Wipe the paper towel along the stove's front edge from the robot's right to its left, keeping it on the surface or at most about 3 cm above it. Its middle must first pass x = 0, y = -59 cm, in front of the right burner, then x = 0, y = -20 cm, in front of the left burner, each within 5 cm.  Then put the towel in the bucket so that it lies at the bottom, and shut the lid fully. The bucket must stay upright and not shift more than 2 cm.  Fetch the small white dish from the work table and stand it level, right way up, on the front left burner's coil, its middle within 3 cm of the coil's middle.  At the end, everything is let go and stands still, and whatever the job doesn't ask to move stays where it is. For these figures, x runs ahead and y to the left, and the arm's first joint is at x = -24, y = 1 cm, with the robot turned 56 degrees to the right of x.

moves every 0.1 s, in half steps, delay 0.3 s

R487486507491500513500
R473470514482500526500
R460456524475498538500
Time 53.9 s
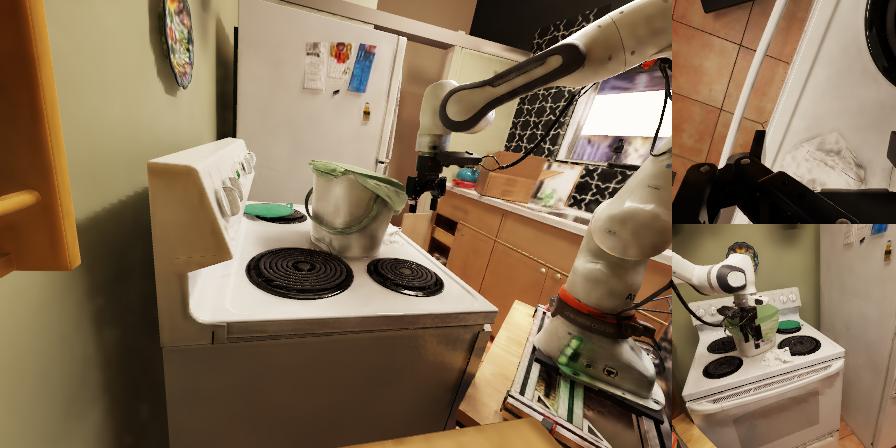C517 R572544445509599496417505445088e657439379

R455446532472498545500
R451442535472496547500
R449444531472496547500
R444448527472496547500
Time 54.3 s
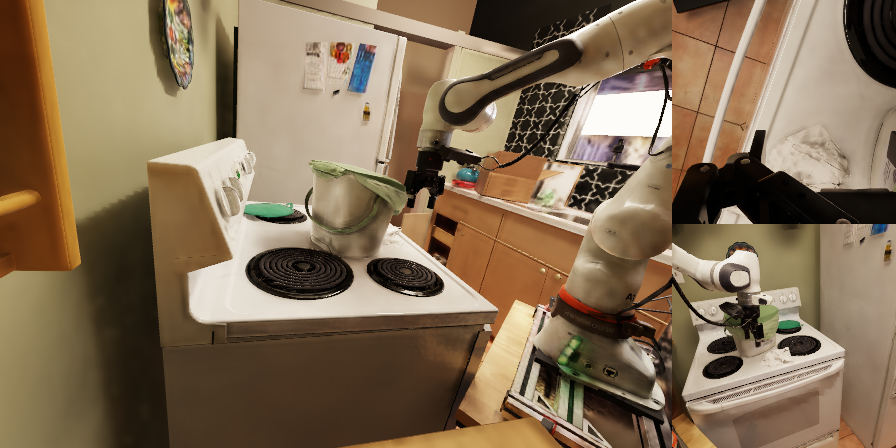C517 R569540447498599487416491446088e657438380

R442454525470496545500
R440458524470494545500
R438462526472494545500
R434470526472494545500
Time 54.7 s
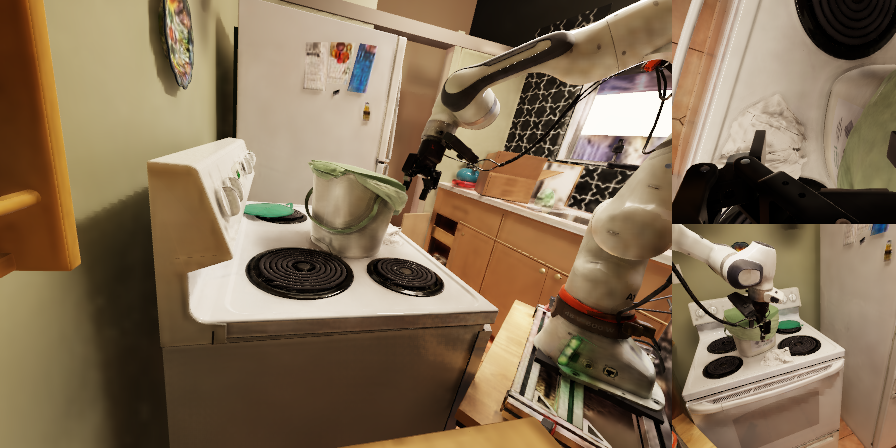C517 R562533451474593474422464449088e658438383

R430474526472494547500
R432480524474496545500
R438484524477496538500
R446488521483496532500
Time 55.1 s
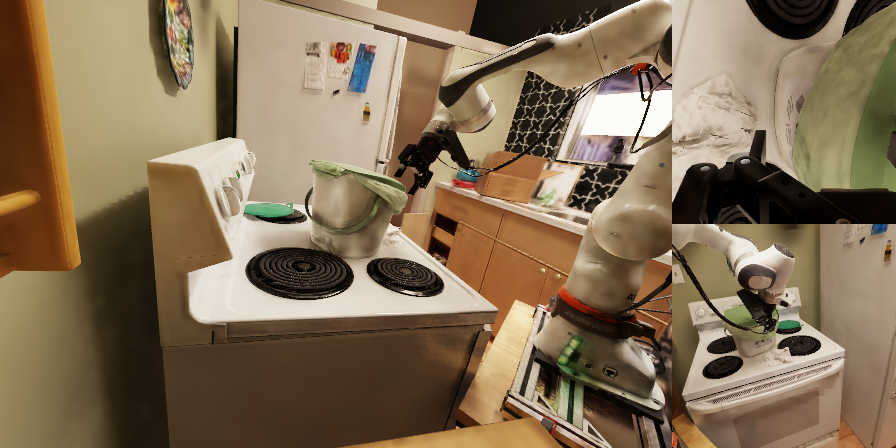C517 R552527454451578460435437457088e654439390

R459488516488496523500
R465488513492496519500
R471486511492496519500
R473486511492496519500
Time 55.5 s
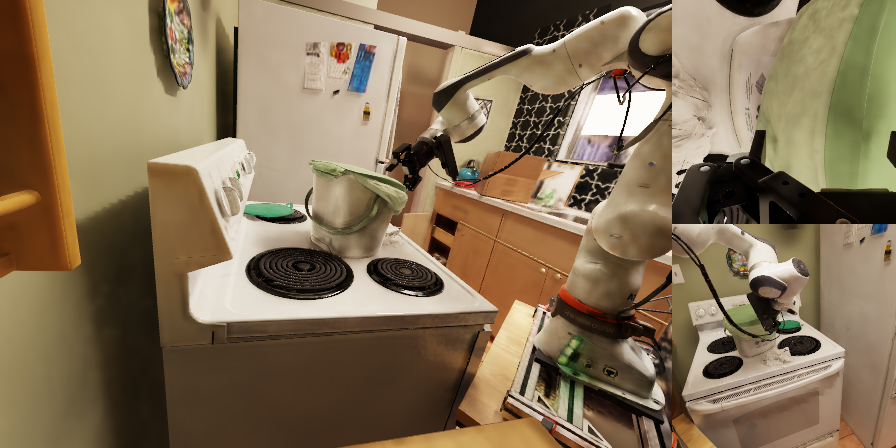C517 R546526457440565454446424463088e649439395

R475488510492498519500
R477490512491498517500
R477490512491498517500
R479490512493496515500
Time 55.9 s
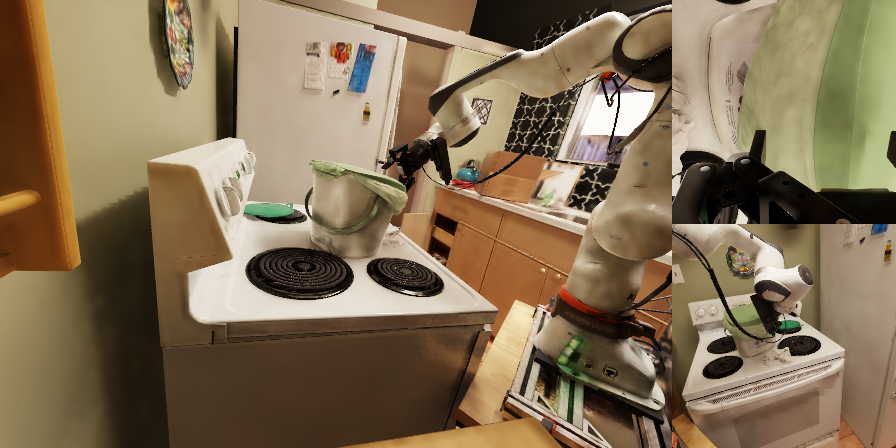C517 R542526458435558451452419466088e646440398

R485490509495496511500
R489490509499498508500
R493490507499498506500
R494488505
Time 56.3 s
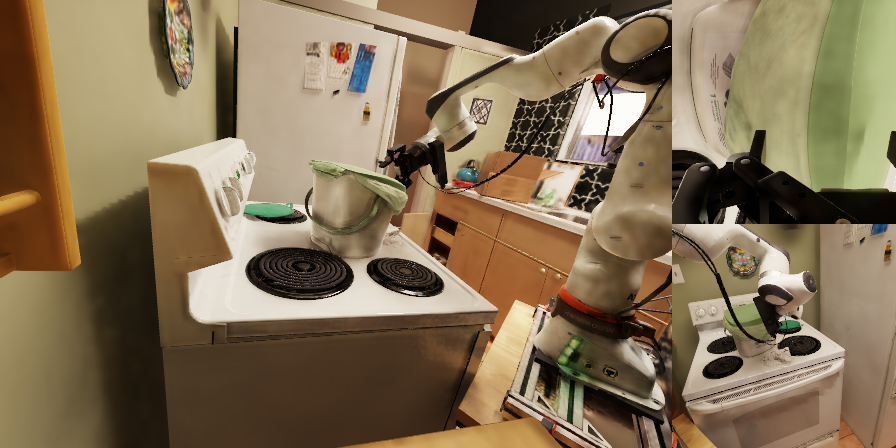C517 R539525458432552449457415470088e644441401

R496490504
R496490504
R498492504
R498496504
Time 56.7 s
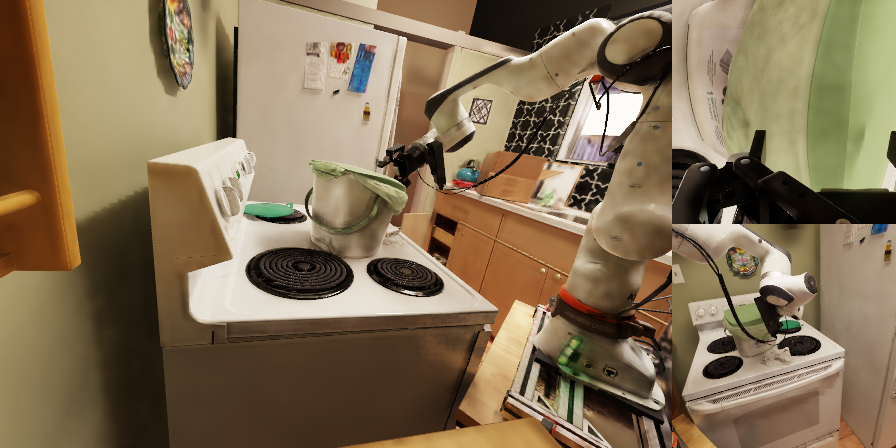C517 R538525459431551448458414470088e643441401

hold
hold
hold
hold
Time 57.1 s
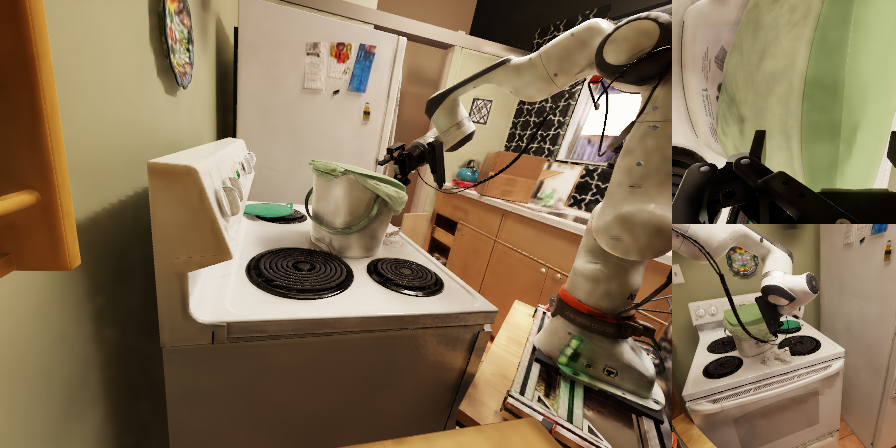C517 R538524459431550448460413470088e643441402

hold
hold
hold
R485502487
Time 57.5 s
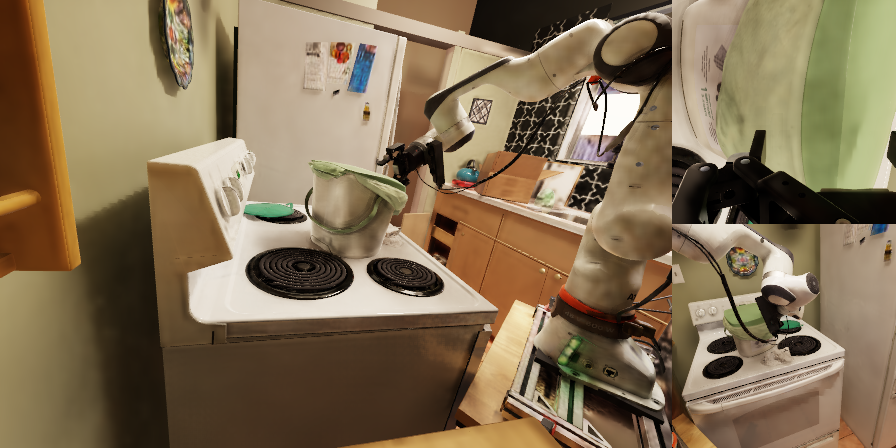C517 R538524459431550447460413470088e642441402

R467504473
R454506460
R446512455
R461502469
R481490486502504496500
R498468500502506496500
R507448509502508496500
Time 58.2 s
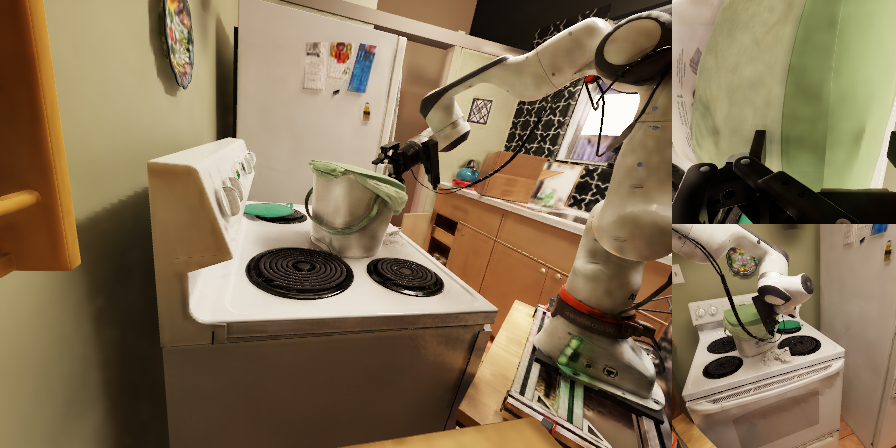C517 R532524454431548446462413469088e641441402

R509418507503508494500
R512396505505508491500
R508372495513512489500
R501354486519516486500
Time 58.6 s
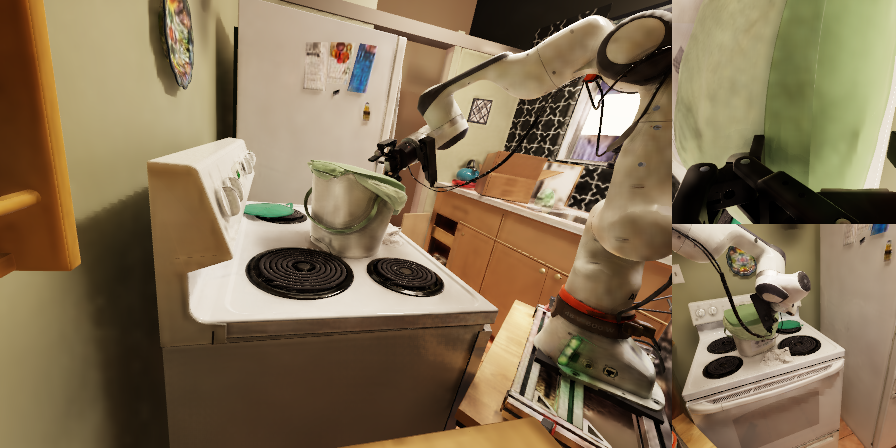C517 R529521453431549446462413469088e642441401

R481348472525520484500
R467350463529524483500
R449360452529526485500
R437370445529526487500
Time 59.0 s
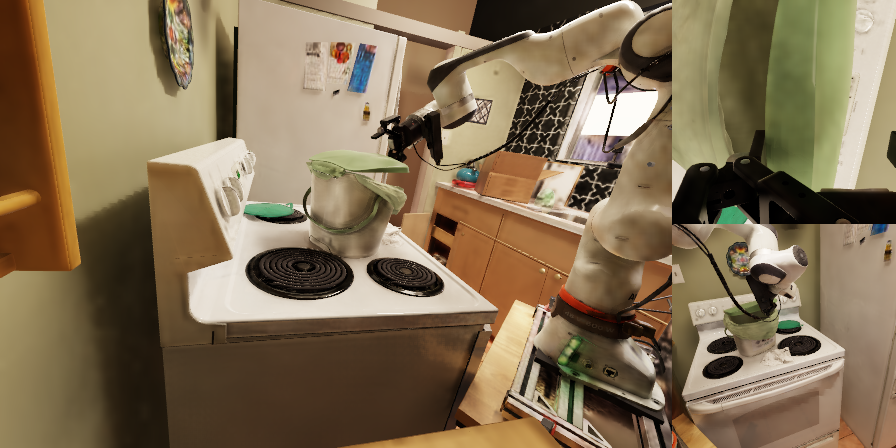C517 R528500454430555453457416466088e649439394

R424384441524524494500
R414394440520524500500
R417418445514522503500
R423436453512518503500
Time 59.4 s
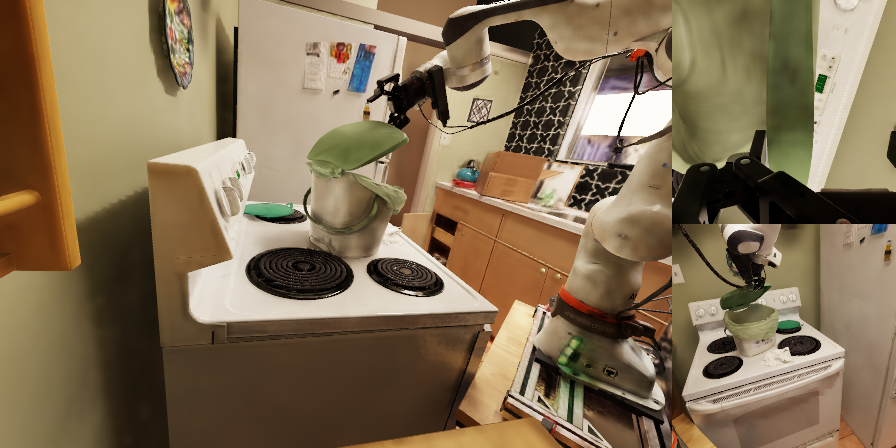C517 R519479446429563469450424460088e654438387

R430448458510516501500
R447464475508514501500
R441470473506510499500
R435472468504508500500
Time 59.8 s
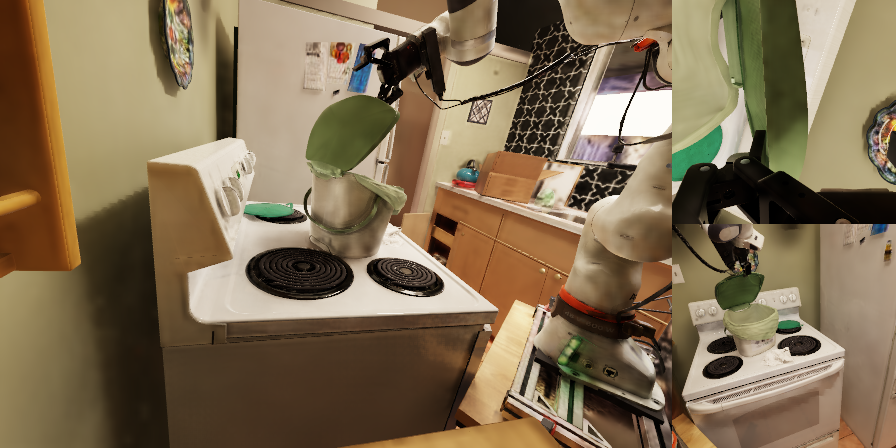C517 R508467437426563477449425459088e654438384

R424470461502508500500
R418474455502506500500
R418478457502506500500
R435484470504506500500
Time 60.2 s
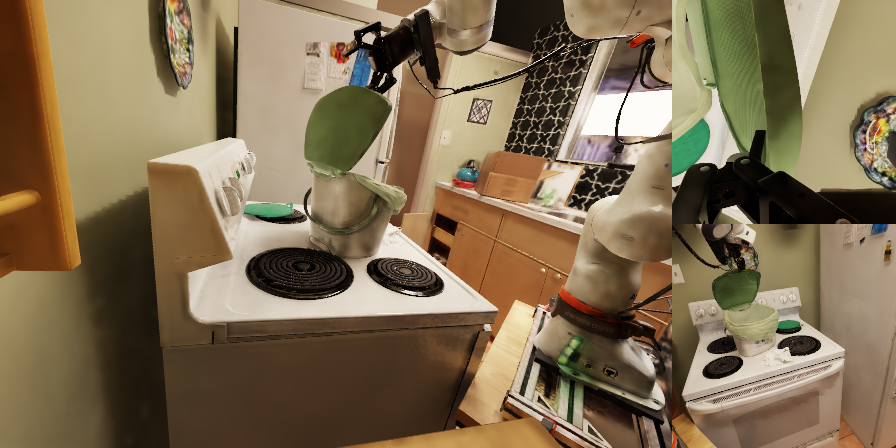C517 R501463432425563479448425459088e652438384

R452480484504506500500
R467474495502506500500
R497454516502506500500
R523438530502506500500
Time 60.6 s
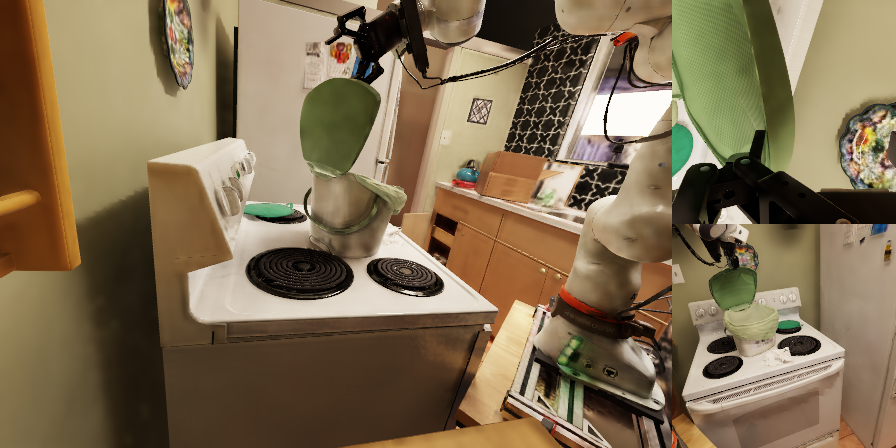C517 R492461424426564479448425459088e647439386

R527448528
R524462522
R517482511
R512496503
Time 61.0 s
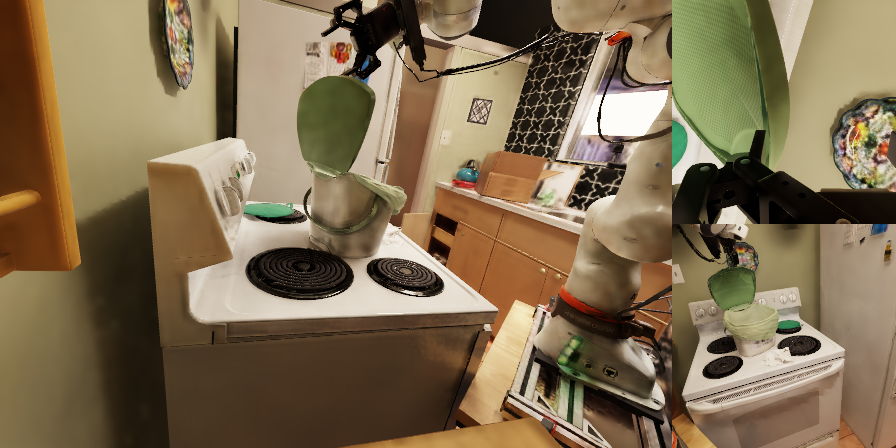C517 R490456426425563480448425459088e645439387

R510500501
R510500501
R510498499
R508496499
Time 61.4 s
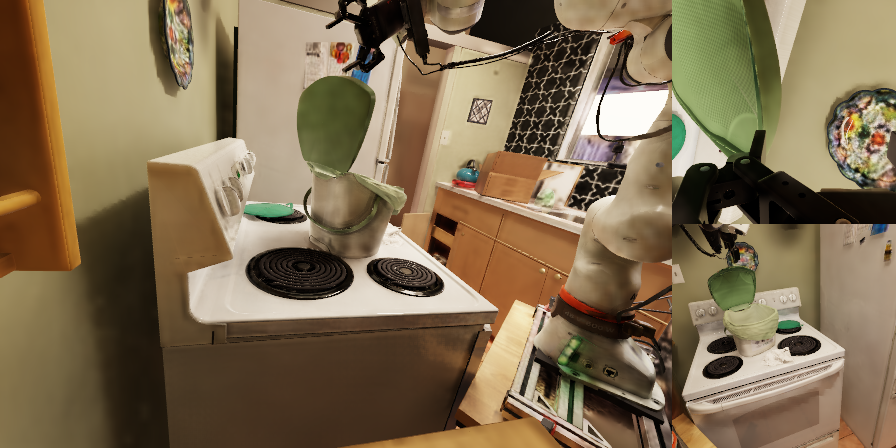C517 R492453428425563480448425459088e645439387

R506496497
hold
hold
hold
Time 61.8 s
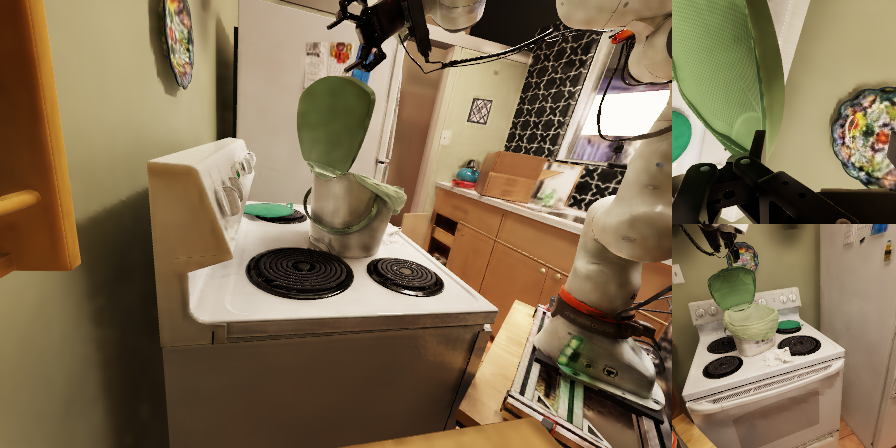C517 R493453428425564482446426460088e645439387

R500504502
R500504500
R500504500
R500504500
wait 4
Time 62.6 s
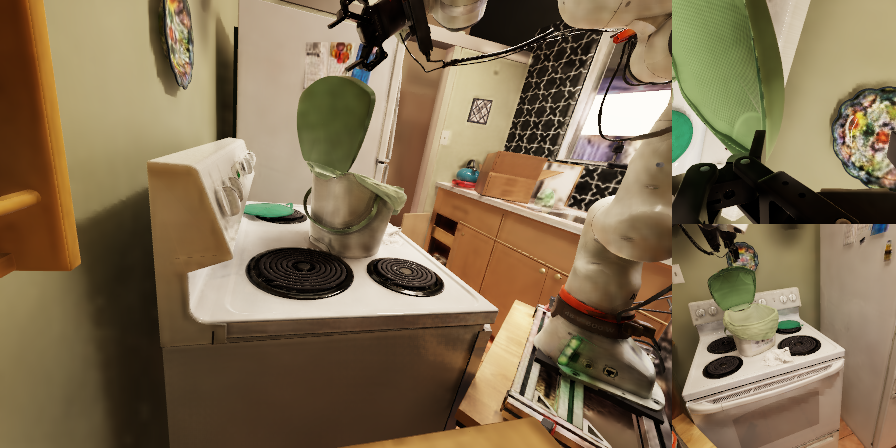C517 R493452428425564482446426460088e646439387

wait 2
R524502518508494497500
R547508534515488493500
R571510550523484488500
R562506543517486490500
R566504542519484490500
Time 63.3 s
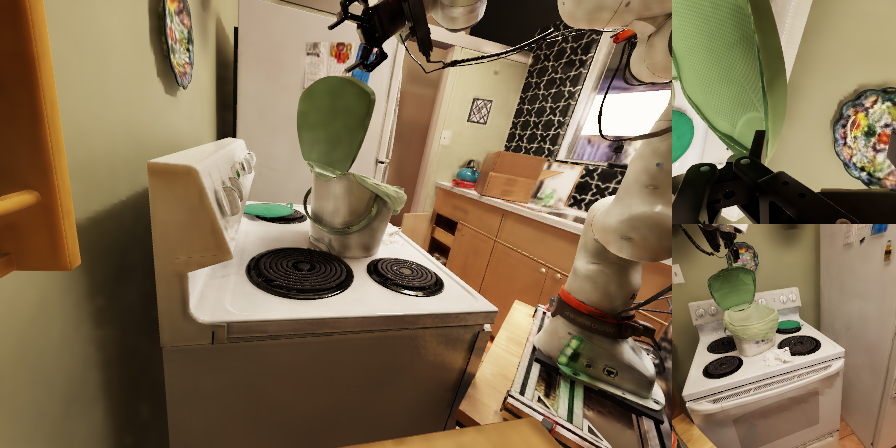C517 R494453428426565482446427458088e646439387

R570508542521482488500
R577512549523480486500
R558508537517484488500
R560510539517482488500
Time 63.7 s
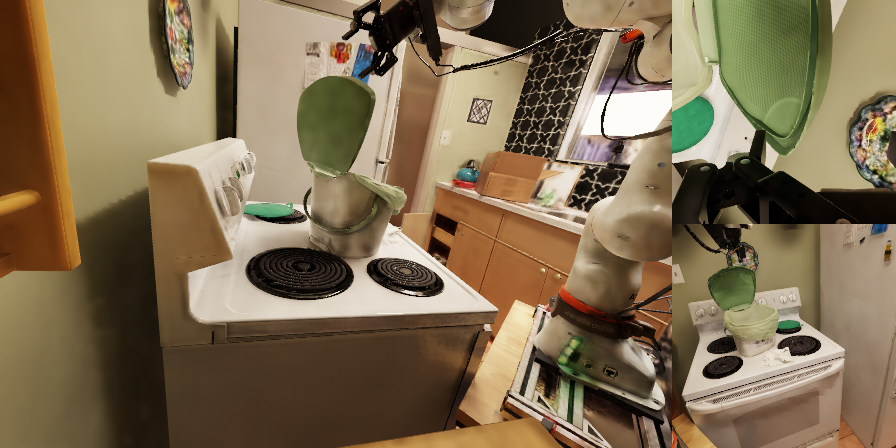C517 R503455435431571484445434449088e648439386

R562516541519478488500
R567520548523476486500
R571528552523474484500
R571534552523474484500
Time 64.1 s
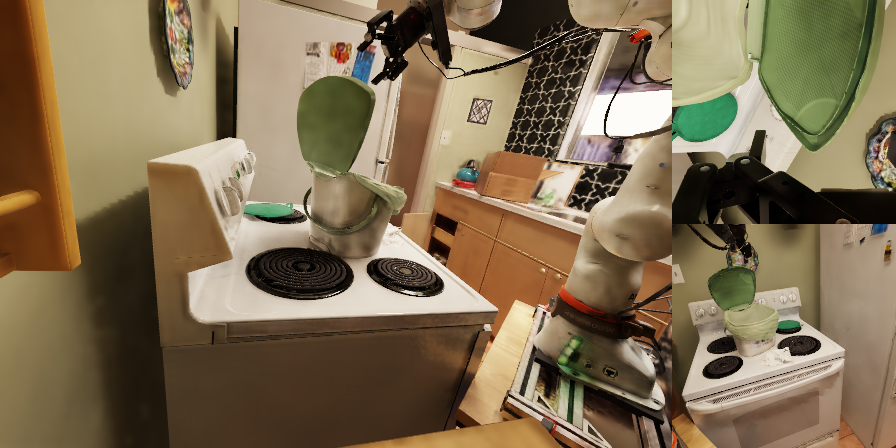C517 R513457441437577485445443439088e651438386

R567536548521474484500
R562546545521472484500
R562554543521472484500
R560562541521472484500
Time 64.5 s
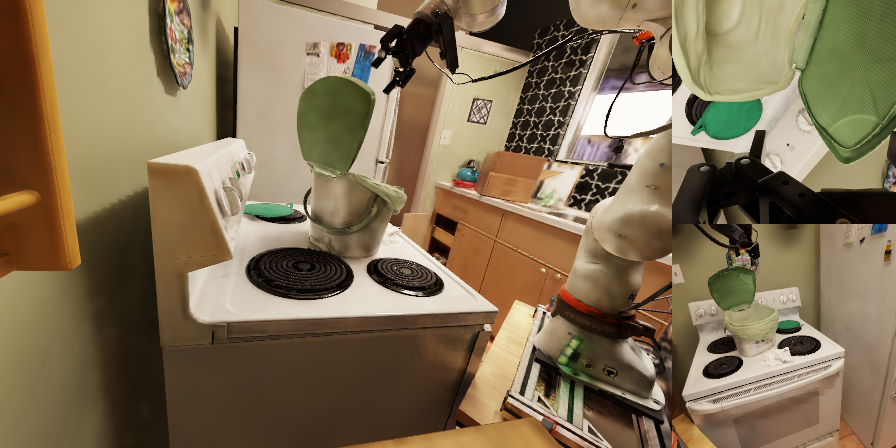C517 R524462449446583487448455428088e652438386

R558568537519472484500
R557572535519470484500
R557574533517470484500
R542552522513478489500
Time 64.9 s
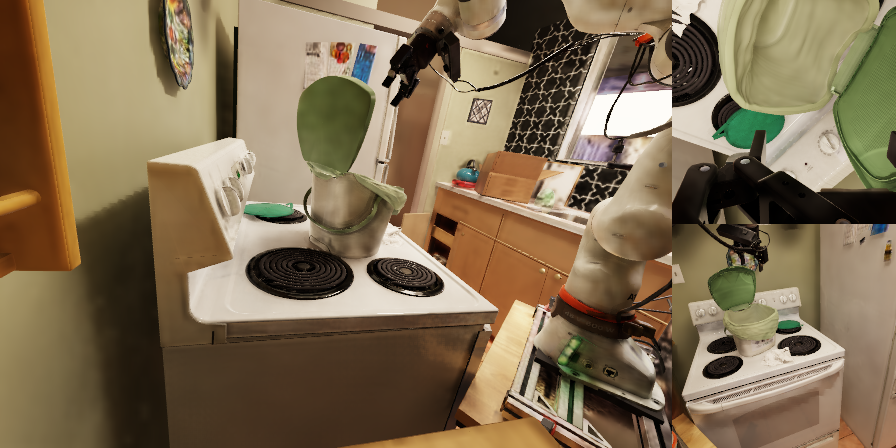C517 R534472456456589490455468417088e652438387

R540552520511478489500
R542556522513474487500
R547568526515472485500
R547578528514470483500
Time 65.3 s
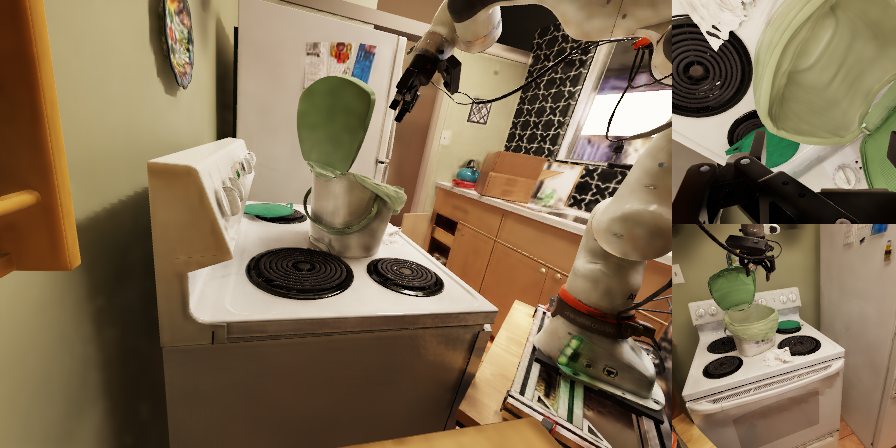C517 R540481460464593491462476411088e653438387

R543582526514468483500
R537582527514470483500
R529584528513472487500
R521588528511476491500
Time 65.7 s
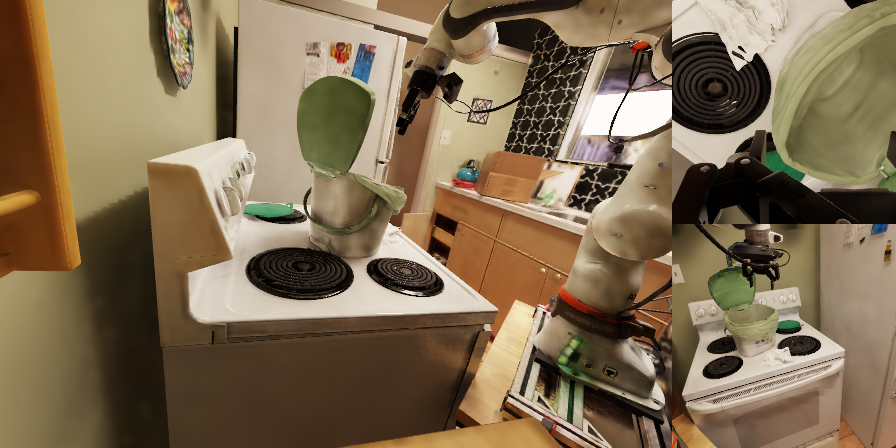C517 R547491463473596493471485405088e653438387

R517594529509478491500
R508568523508484495500
R504568522508484495500
R502572520508484497500
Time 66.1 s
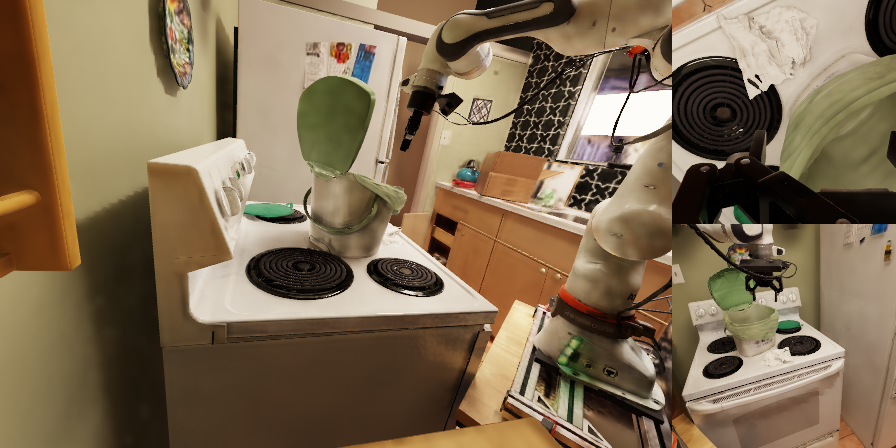C517 R553504466483598494482491402088e652438388

R504584520508484495500
R500568518508486497500
R495572514508486497500
R491576513508486497500
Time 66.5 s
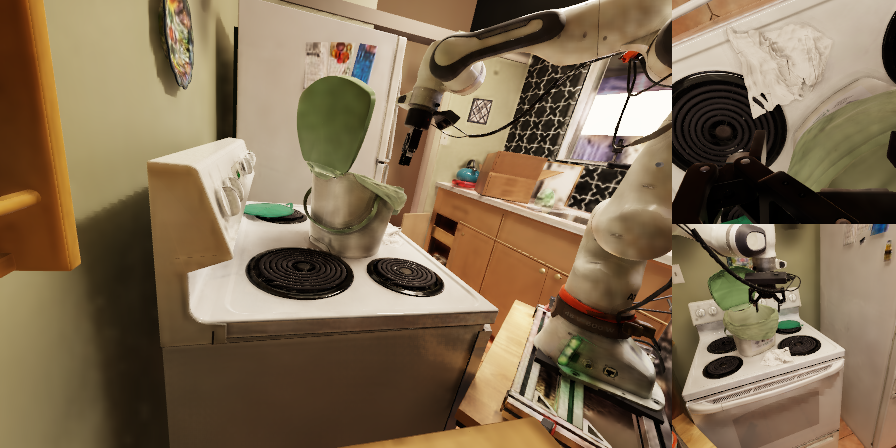C517 R556517467488599495489494401088e651439389

R491588509508484495500
R489568507506486497500
R487572507506486495500
R485576507508484495500
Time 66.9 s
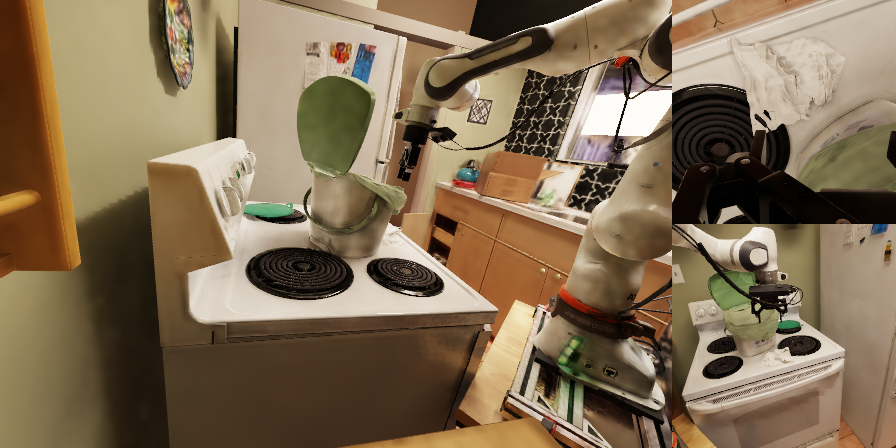C517 R557527468491600496493495400088e649439390

R485582507508484495500
R483570508506486497500
R483562508506488497500
R483552508506488499500
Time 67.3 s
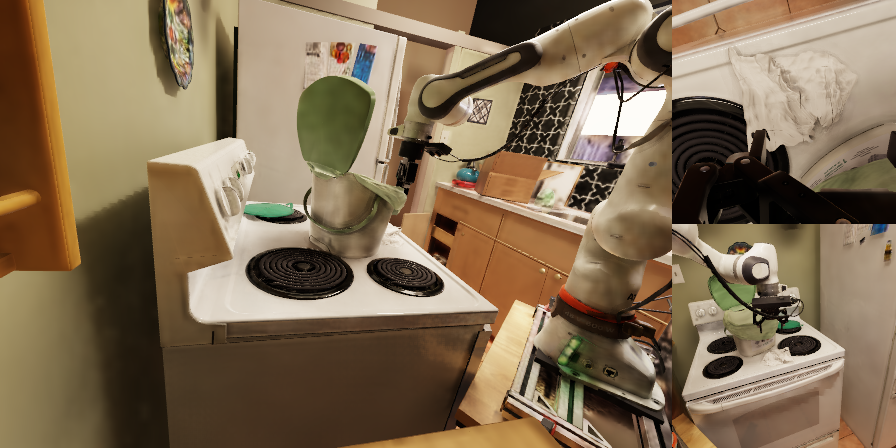C517 R558540468496600497499497400088e646439393

R483546508506488499500
R482540506506488499500
R482534506504490500500
R482528506504492502500
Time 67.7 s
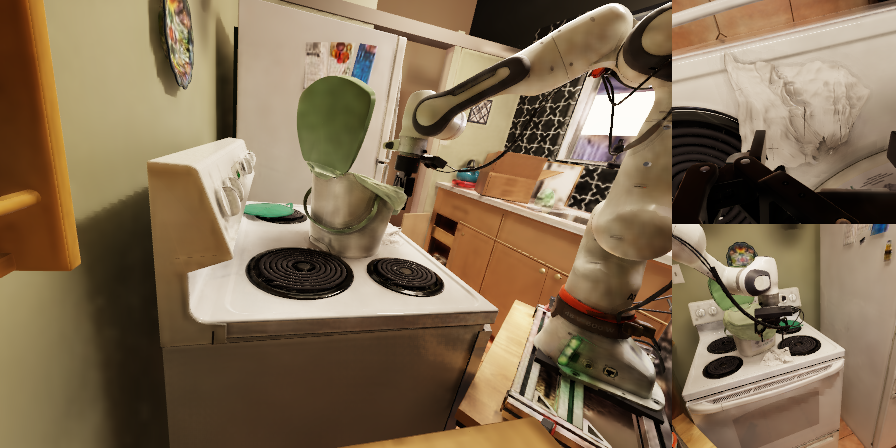C517 R558548468498600497502497400088e643440395

R483524508504492502500
R483522508504492502500
R483522508504492502500
R483522508504492502500
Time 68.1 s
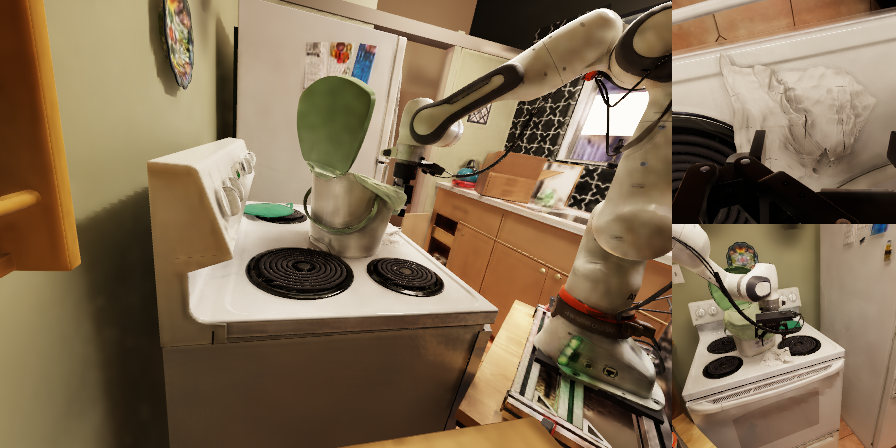C517 R558553467500600498504498400088e641440396

R483518508504492502500
R482512506504494502500
R482506506504494504500
R480502506504494504500
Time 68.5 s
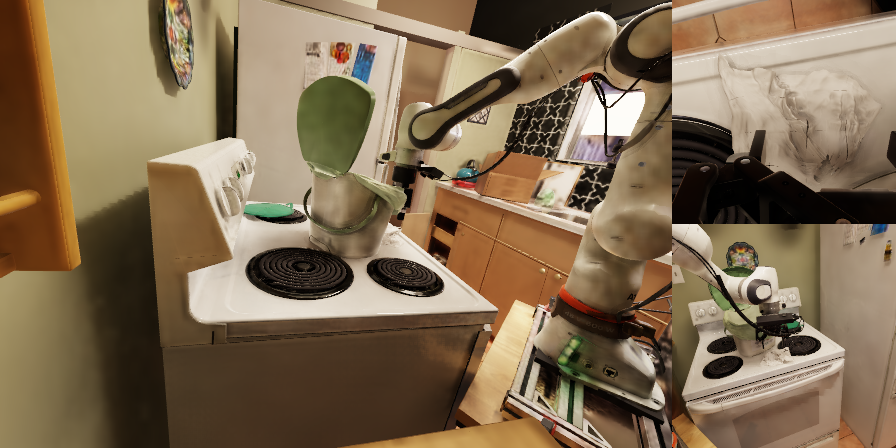C517 R558556468501600498505498400088e640441397

R483502508504494504500
R482502506504494504500
R484502505504496502500
R490502505
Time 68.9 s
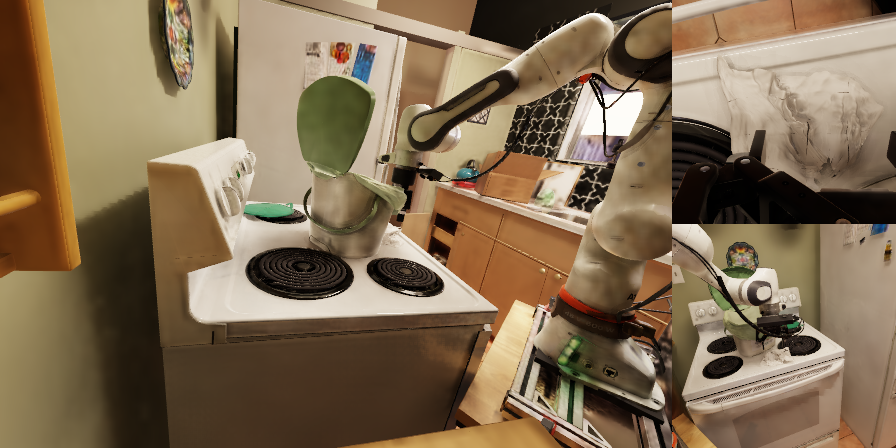C517 R558557468501600498506498400088e639441398

R494502505
R498500504
R500500504
R500498504
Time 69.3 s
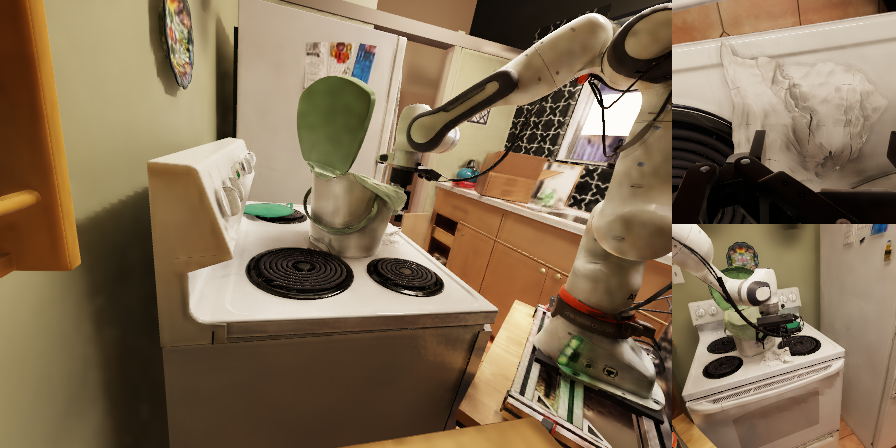C517 R556557468500600500509500400088e639441398

hold
hold
hold
hold
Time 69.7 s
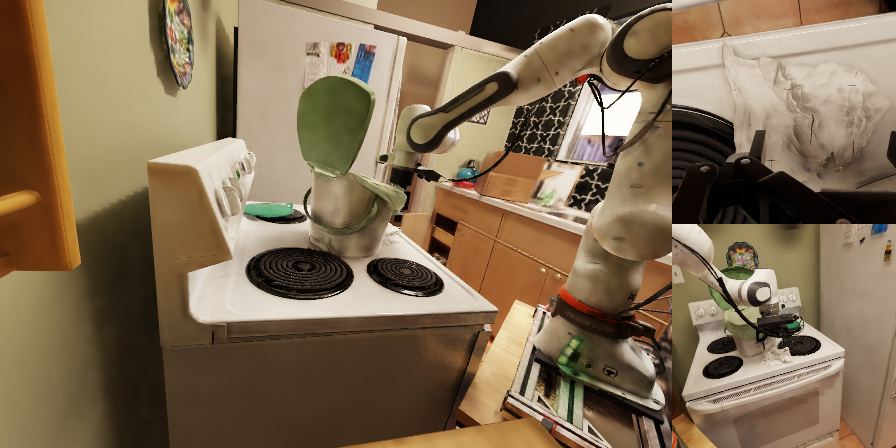C517 R556557468500600500508500400088e639441398

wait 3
R502530500
R502560498
R502572498
R504584498
R504584496
R504570496
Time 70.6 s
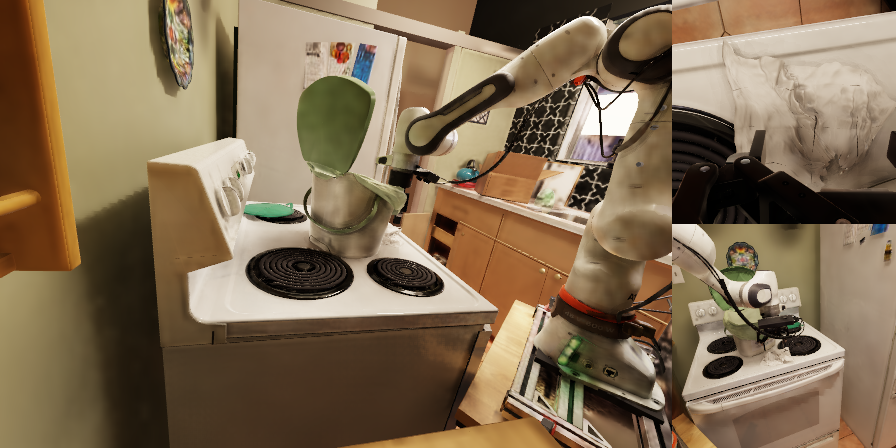C517 R556560469500600500508500400088e637442399

R504556496
R504544496
R503538494
R503526494
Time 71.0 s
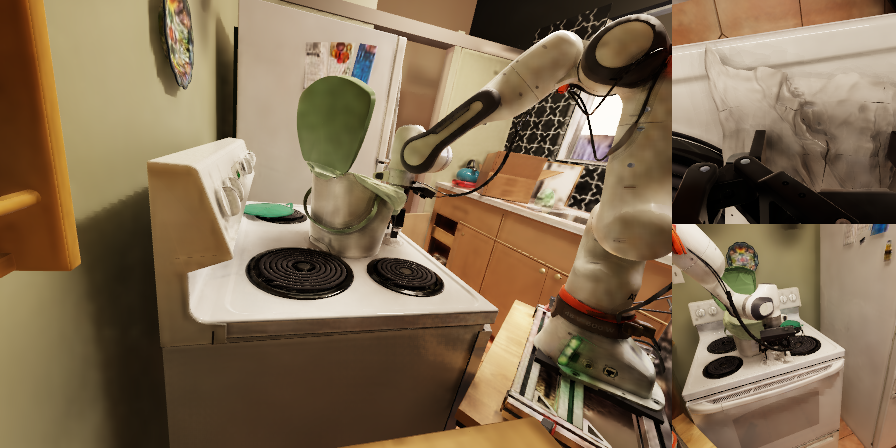C517 R556572469501600500508500400088e632444403

R505524491
R505524491500500502460
R505524491500500502460
R507526491500500502460
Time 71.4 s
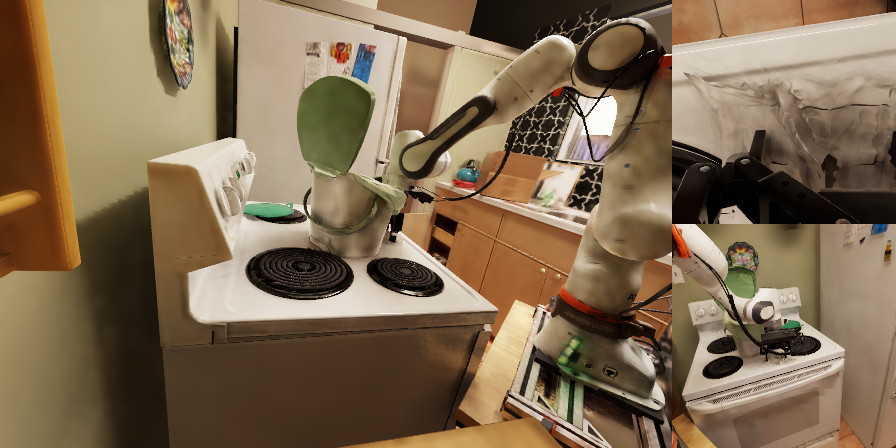C517 R556575469501600500508500400088e630445404

R511534491498500500460
R515538489498502500460
R519540486496502498460
R519544486496502498460
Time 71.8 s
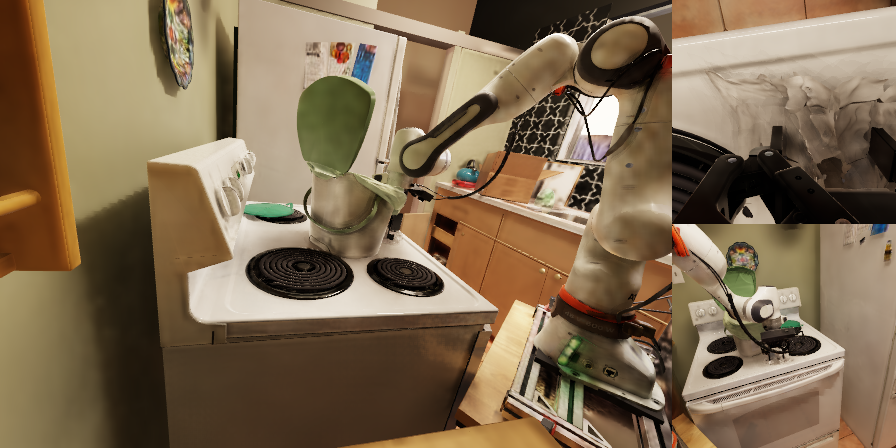C517 R554573470500600501509501400060e631444404

R521546484496502498465
R521548484496502498475
R521548484496502498476
R521548484496502498476
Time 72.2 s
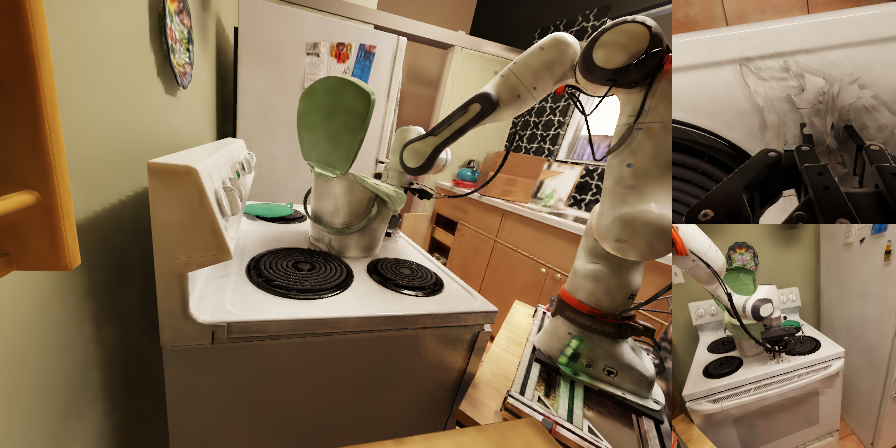C517 R554572470499600502509502400025e631444404

R521548484
R521548484
R521548484
R521548484
R521516484
R521486484
R521486484
R521486484
R519488484
R519488484
R515490487
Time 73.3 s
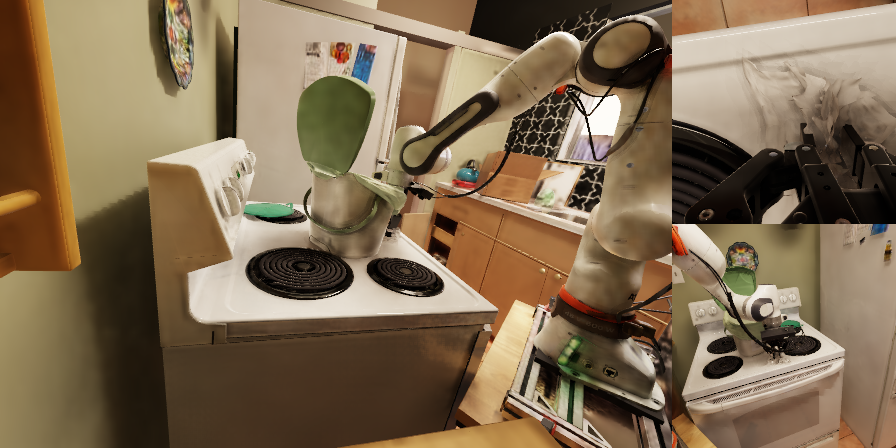C517 R554572470499600502509502400025e632444403

R511492489
R507496493
R504500496
hold
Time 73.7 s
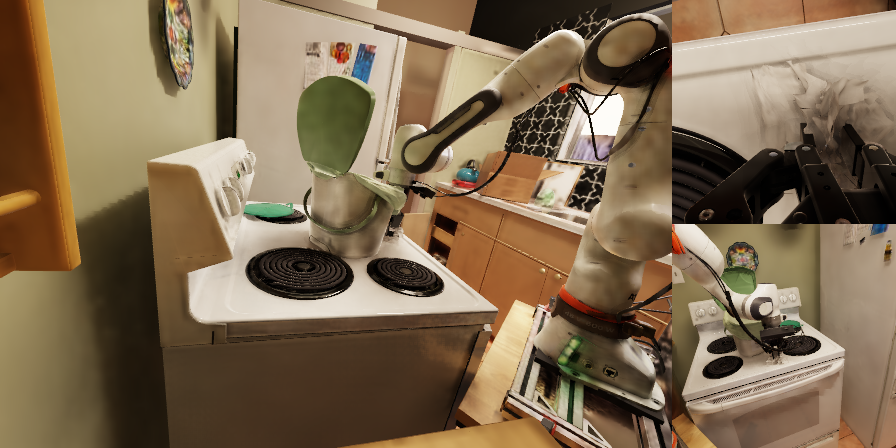C517 R556570469500600501508501400025e633444403

hold
R496502504
R496502504
R496502502
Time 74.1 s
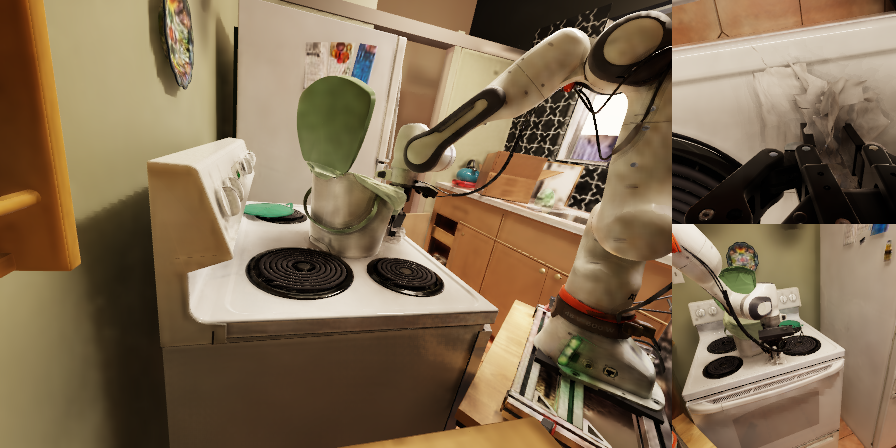C517 R557570468500600500508500400025e634443402

R494502503
R494502503
R494502503
R494502503
R494502503
R496502502
R496502504
R496502504
R496502504
R496502502
R496502502
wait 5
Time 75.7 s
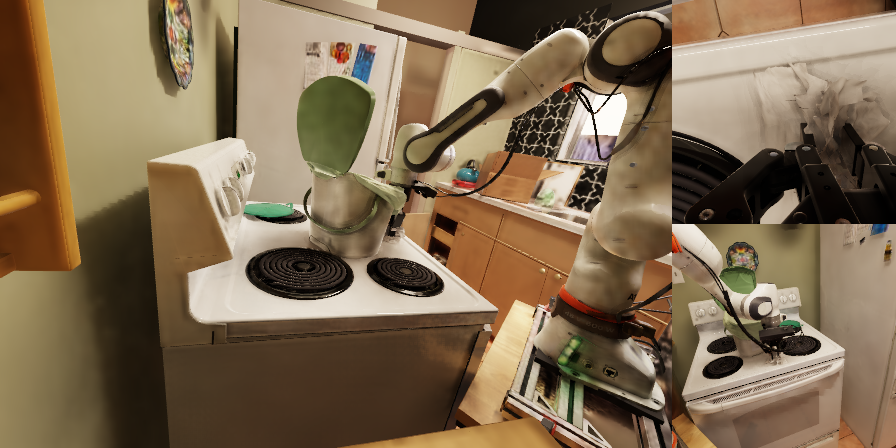C517 R556570468500600500508500400024e634443402

hold
R514500527
R529502554
R541504577
R538504569
R535506573
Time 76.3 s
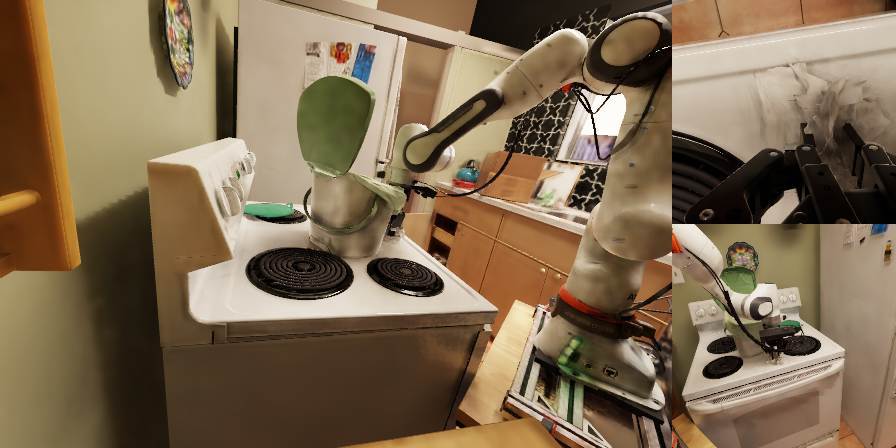C517 R557570469499600500508500400024e634443402

R529506576
R528504584
R522504568
R515504573
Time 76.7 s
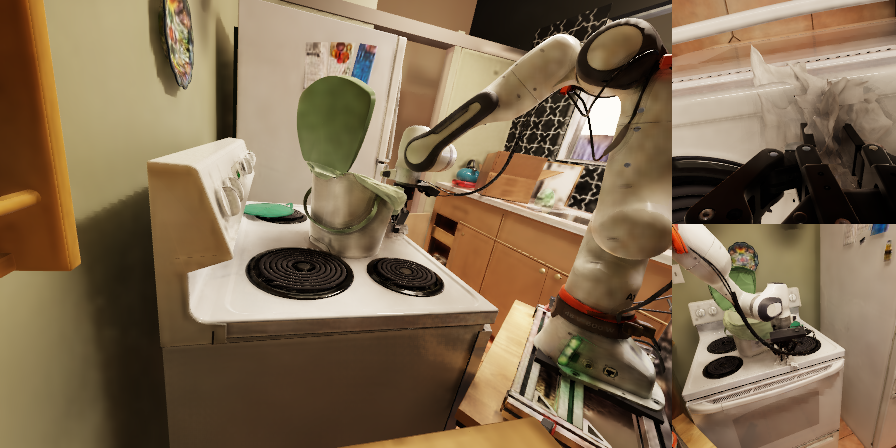C517 R563570482499600501508501400024e633444406

R507504576
R502502586496498496490
R500504570495498494490
R497504575495500494490
